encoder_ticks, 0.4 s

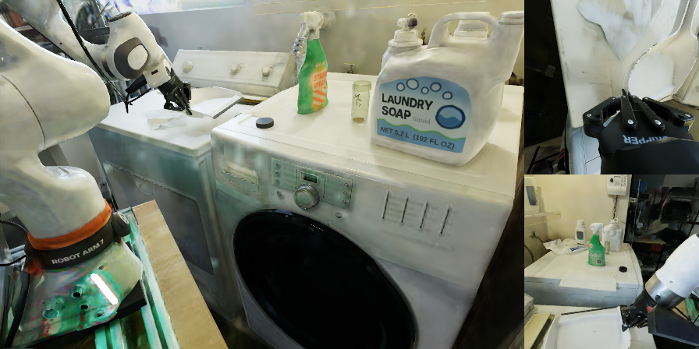R joints -58 -33 120 -130 38 165 98, 352 507 -12, 39 18 -90, 80 42 43, 4. Camera 108 -498 324, 38 76 -53, 86 -50 -9
1383,1671,3416,570,2477,3920,3159,4

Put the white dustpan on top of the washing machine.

1580,1715,3180,567,2397,3800,3202,0
